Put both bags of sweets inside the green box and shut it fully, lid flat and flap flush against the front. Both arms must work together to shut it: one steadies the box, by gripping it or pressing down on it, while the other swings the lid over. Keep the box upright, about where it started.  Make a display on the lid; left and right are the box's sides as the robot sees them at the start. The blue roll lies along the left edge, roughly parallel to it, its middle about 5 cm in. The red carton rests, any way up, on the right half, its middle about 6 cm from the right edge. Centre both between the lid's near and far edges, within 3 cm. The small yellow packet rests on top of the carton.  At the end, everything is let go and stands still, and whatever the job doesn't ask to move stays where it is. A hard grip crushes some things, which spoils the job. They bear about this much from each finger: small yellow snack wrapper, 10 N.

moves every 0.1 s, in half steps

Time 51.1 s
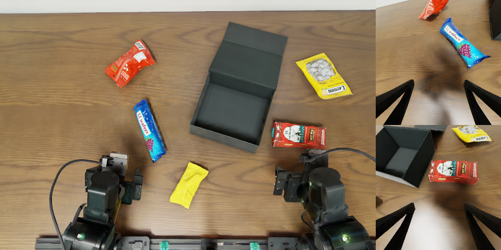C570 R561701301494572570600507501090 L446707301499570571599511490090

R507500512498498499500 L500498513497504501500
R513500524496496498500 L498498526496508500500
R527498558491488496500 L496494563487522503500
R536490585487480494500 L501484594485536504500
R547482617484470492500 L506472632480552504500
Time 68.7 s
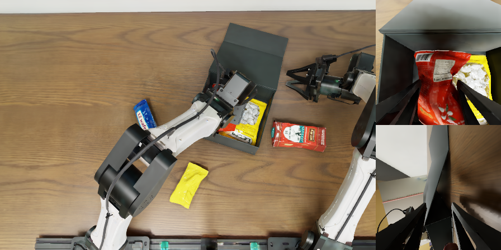C570 R566713372412529538523595481046 L519712349516587547594500467064

L481508493491498500500
L481498493491498500500
L483464489494500499500
L487432489
L473404487505500494500
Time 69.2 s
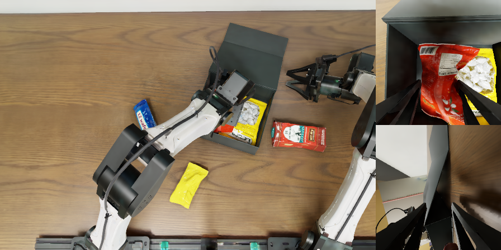C570 R566713372412529538523595481046 L516710347513590542595502468064

L461382490517500488500
L430402483525502486494
L399448470527502491494
L395504464516504499487
L407534463509504504487
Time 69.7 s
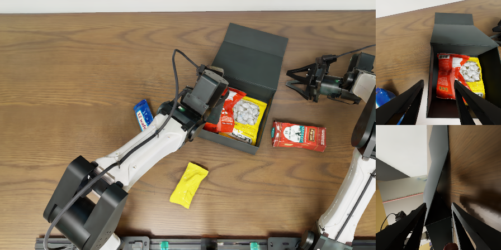C570 R566713372412529538523595481046 L504694346521578558595497469051

L436548471504506506487
L455552473500506504490
L473550478498506504495
L479550479496504504500
L483544480494504504500
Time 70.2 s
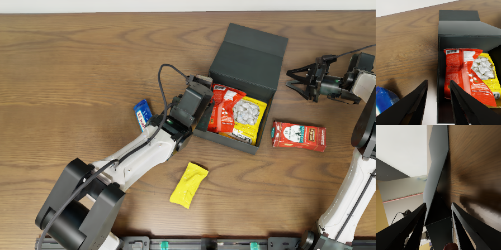C570 R566713372412529538523595481046 L499700345522575562595498468039

L483546480493504505500
L482544478490504506500
L480540477490504506500
L482534478490504506500
L482534478490502506500
L481532480491502505500
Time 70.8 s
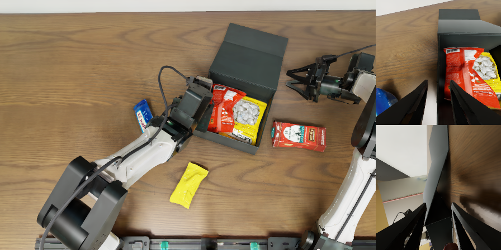C570 R566713372412529538523595481046 L499702345522576562595499468039

L481532480491502505500
L486526484494502504500
L493514492
L497506496
hold
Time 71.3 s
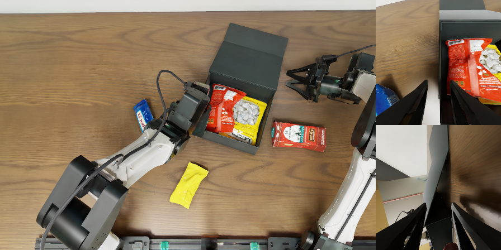C570 R566713372412529538523595481046 L497706342521578559594499467039

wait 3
R496500500
R491500500 L498500499
R482500500 L498500499500500500495
R470500497497502501500 L497500496500500500495
R459500493495502502500 L499498497500500500490
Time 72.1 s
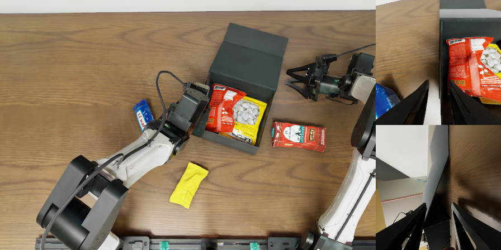C570 R565715374413528540523596483046 L496706342521578559594500467033

R447492494490500502500 L499498497500498500490
R445478502493500501500 L500494500500498500490
R446476505 L500494500500498500490
R453476506495502502500 L500494500501500498490
R458476504493502501500 L500494500501500498491
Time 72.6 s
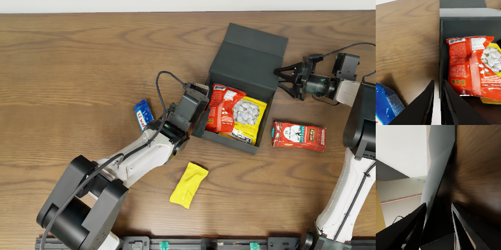C570 R557716375412528539522596482046 L496706342521578558594499467013

R465474503496500498500 L500494500500500500493
R472472502502500496500 L500494500500498500495
R482458509521494490500 L499494502502498501495
R488444514535490484500 L496494503
R493418523562484473500 L496494503
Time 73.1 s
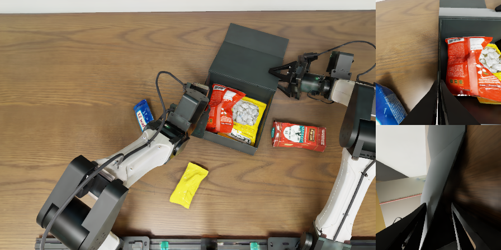C570 R554715376412529538524596484046 L497707341522579558594498467003

R494392535587480465500 L498494504
R493370528600478460500 L498494504
R489364517605478458500 L498494504504500502505
R484358497608478457500 L499494502
R478360480610480458500 L501494503
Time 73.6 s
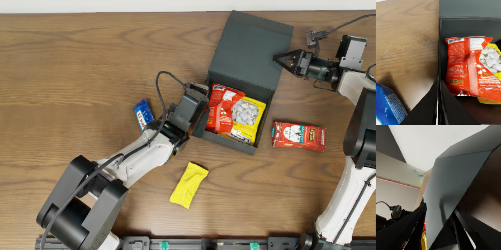C570 R554697380414526544544581538046 L496707341521579558595498467003

R472372453606482456495 L501494503
R467388437602484456495 L501494503
R464404420597484456490 L501494503
R462418410593486456490 L501496503
R463438408585486459490 L501494503
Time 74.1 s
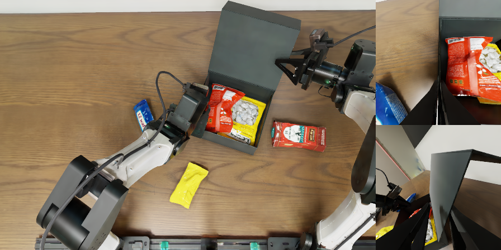C570 R550678368416519550554531578032 L496707341521579558595498468003

R466454410576486459490 L501496503
R474472427562490466490 L501496503
R478482440553490470493 L499496502
R483490458537494478500 L499496502502500501535
R485494468526496484500 L499496502502500501535
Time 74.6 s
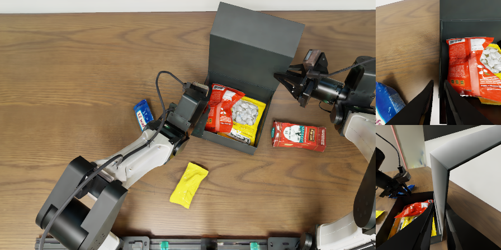C570 R547674356416518551551495586020 L495706342519578560594501467027

R487492476519498489500 L503492495495500488519
R488490483513498491500 L506494487489500477500
R489492486510500494500 L505480476481502457500
R491492487509500495500 L500472464473502442500
R491492487507500495500 L493468454469502436500
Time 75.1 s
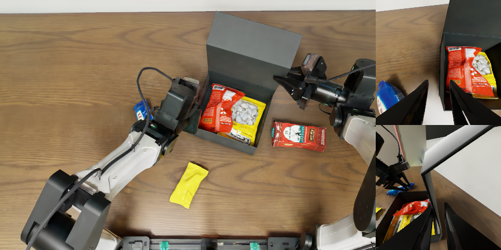C570 R546674355416518551550490586020 L493698342530574560594488468037

R491492487506500496500 L493468447467504435500
R492492485509498495500 L469478449469506449500
R495500484509498495500 L446484456473508464500
R497508474516498490500 L427496466480506481500
R499510466522496486500 L419504474487504496500
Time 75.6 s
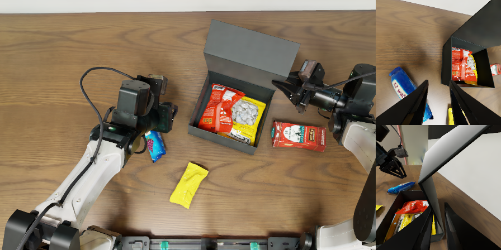C570 R545674351416518551548483586020 L478691338542573555591468474037

R499514457529494483500 L439514474487498503500
R500514455535494479500 L457520474486492506500
R496520454537492478519 L480526472481482506500
R493522454540492477519 L485530472478472509500
R493530456543492476517 L491532473477464511539
